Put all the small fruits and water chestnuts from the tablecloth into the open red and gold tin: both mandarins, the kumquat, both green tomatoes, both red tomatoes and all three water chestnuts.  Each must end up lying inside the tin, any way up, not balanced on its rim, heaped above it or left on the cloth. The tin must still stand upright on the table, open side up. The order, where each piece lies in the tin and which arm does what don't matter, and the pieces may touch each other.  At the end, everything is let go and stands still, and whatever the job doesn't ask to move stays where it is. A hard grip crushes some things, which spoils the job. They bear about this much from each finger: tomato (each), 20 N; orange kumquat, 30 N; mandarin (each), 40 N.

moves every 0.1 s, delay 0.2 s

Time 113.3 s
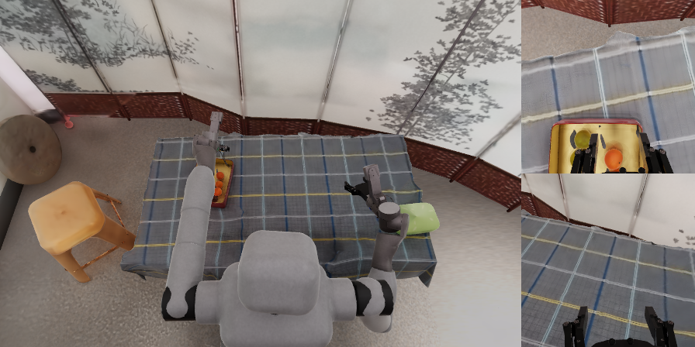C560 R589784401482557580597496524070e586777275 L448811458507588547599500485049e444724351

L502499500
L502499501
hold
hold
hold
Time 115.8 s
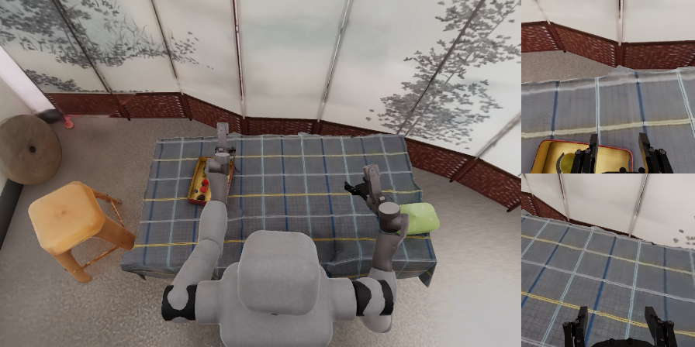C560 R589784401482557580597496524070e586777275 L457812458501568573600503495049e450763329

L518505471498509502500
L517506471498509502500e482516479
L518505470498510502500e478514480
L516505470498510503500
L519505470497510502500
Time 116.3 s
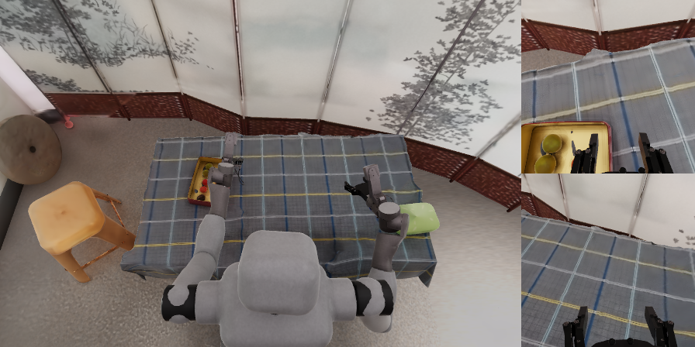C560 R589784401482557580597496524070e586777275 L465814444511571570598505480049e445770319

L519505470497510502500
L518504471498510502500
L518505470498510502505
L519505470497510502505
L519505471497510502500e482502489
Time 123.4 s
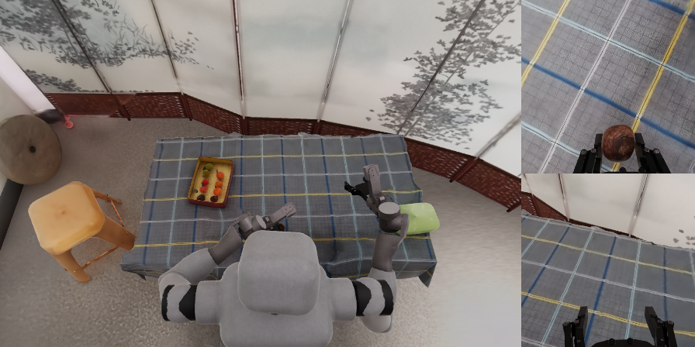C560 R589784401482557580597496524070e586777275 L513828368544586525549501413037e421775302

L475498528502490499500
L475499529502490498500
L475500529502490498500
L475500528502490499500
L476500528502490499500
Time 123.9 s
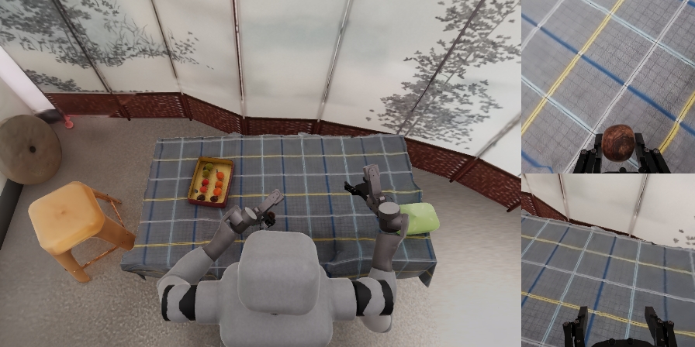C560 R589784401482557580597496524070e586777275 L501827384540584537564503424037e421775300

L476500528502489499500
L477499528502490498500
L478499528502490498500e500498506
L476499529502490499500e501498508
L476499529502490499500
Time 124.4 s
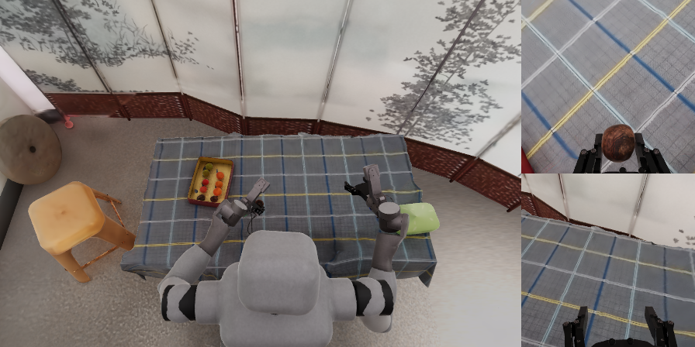C560 R589784401482557580597496524070e586777275 L489827397535582546577503436037e422775301

L476499530502490499500
L477498529502490498500
L477497529502490498500
L477498529502490498500
L477498530502490498500
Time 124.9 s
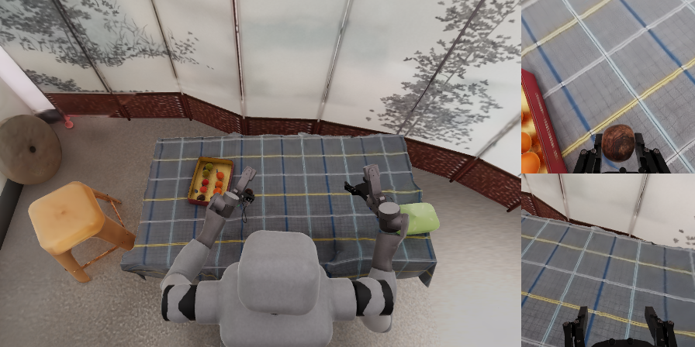C560 R589784401482557580597496524070e586777275 L478827411528580553586503449037e424775304

L477499529502490499500
L478498529502490499500
L478498529502490498500
L477498529503490498500
L477498529503489498500
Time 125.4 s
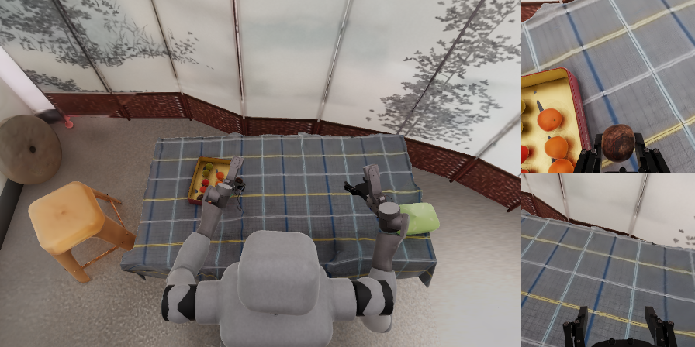C560 R589784401482557580597496524070e586777275 L466827427519577561594503467037e428774310

L477499529502489498500e505492519
L478498529502490498500e504490520
L476498528502491500500
L478498528502491499500
L478500529502491499500
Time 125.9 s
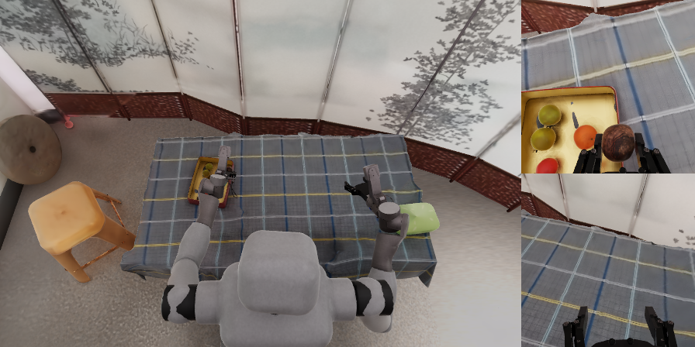C560 R589784401482557580597496524070e586777275 L455827439510575566599501483037e432770317

L478502529502491499500
L487501517501495499500
L492509510
L494516510
L493518508
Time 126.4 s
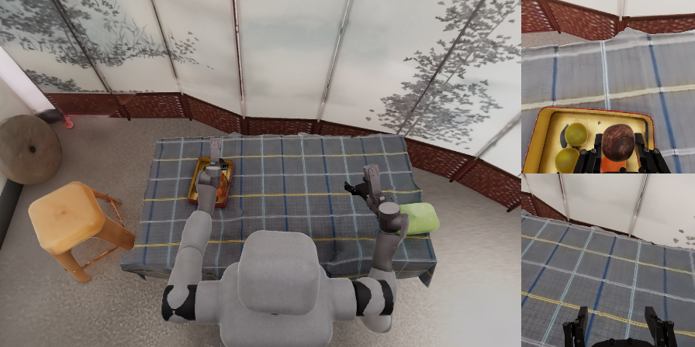C560 R589784401482557580597496524070e586777275 L446830451504572569600500494037e436764327

L497515505
L500512503
L502511501
L502508501
L501507501
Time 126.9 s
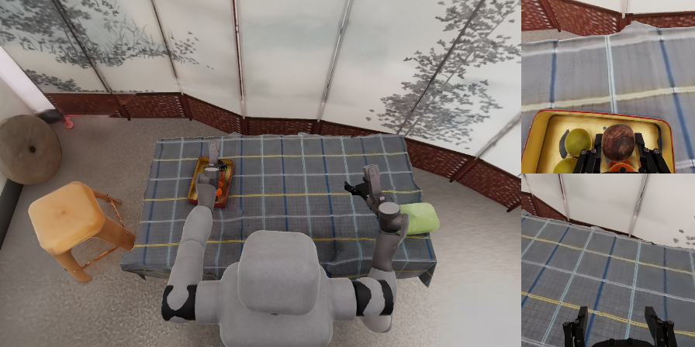C560 R589784401482557580597496524070e586777275 L444837452504573568600500494037e437761331

L501506501
L502506501
L502506501
L502503501500500500517
L502501501500500500517
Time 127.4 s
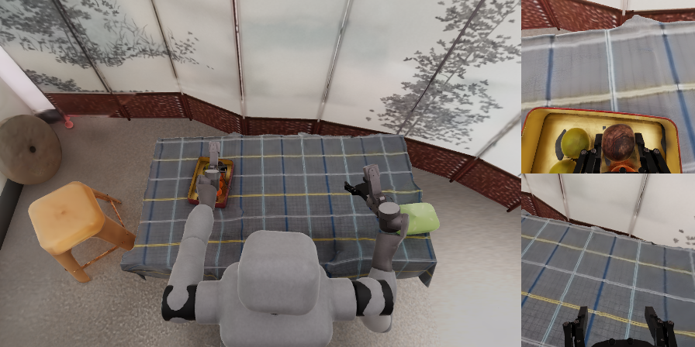C560 R589784401482557580597496524070e586777275 L444840452504573568600500494037e439759333

L502499501500501500512
L502499500
hold
hold
hold
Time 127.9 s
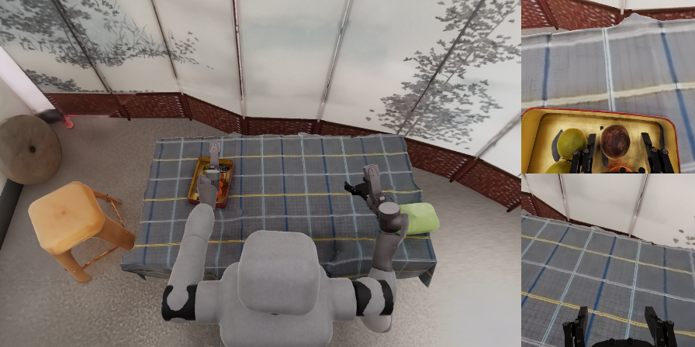C560 R589784401482557580597496524070e586777275 L445840453505573568600500493053e439759333

hold
L500487500
L500474500
L500459502
L500452502
L500448494
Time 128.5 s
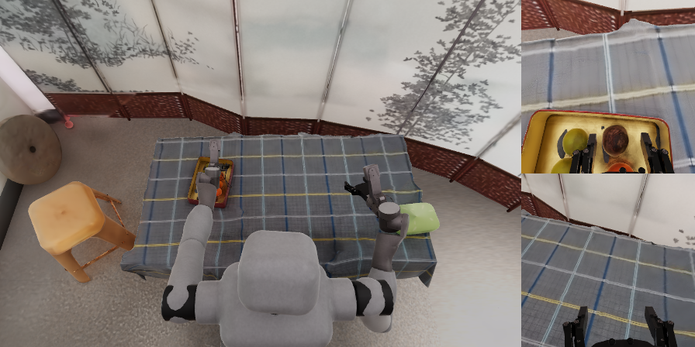C560 R589784401482557580597496524070e586777275 L445830452504574567600500493053e435763328

L500448484
L499452475
L499455470
L499473482
L500490495
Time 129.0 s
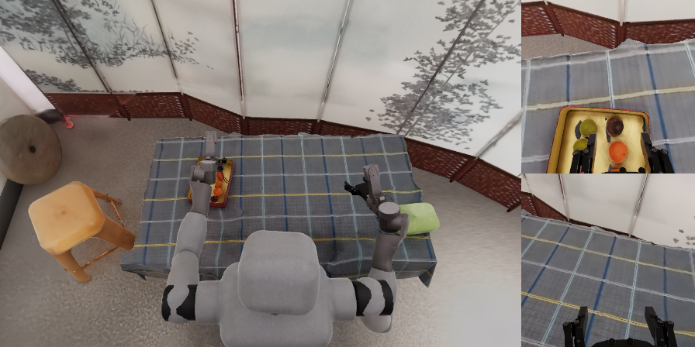C560 R589784401482557580597496524070e586777275 L444807442504573568600500493053e431768321

hold
hold
hold
hold
hold
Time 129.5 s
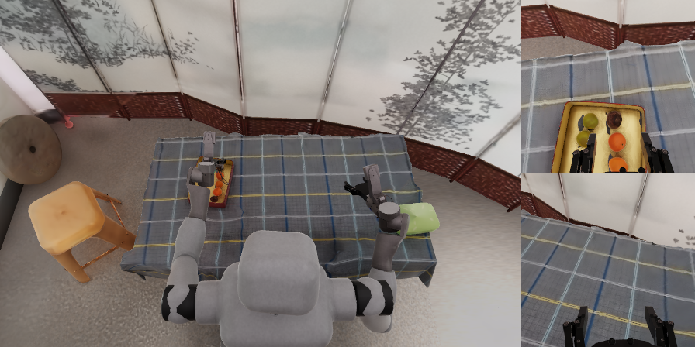C560 R589784401482557580597496524070e586777275 L444806441505573568600500493053e430770318

hold
hold
hold
hold
hold
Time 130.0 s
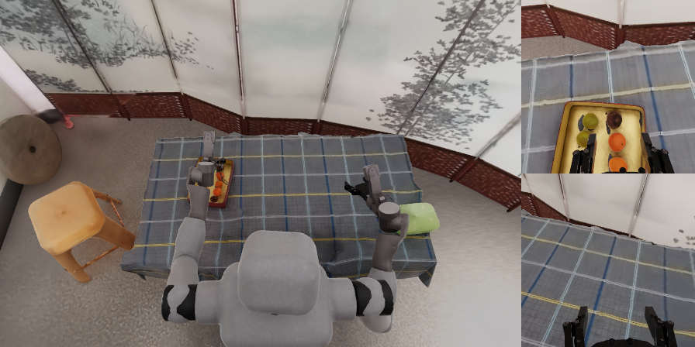C560 R589784401482557580597496524070e586777275 L444805441505573568600500493053e430770318

hold
hold
hold
hold
hold
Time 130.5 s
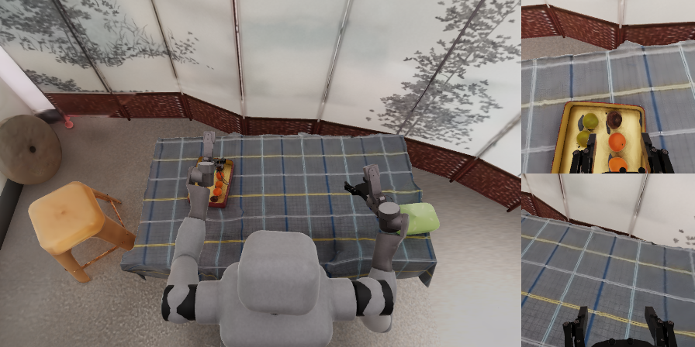C560 R589784401482557580597496524070e586777275 L444805441505573568600500493053e430770318

done
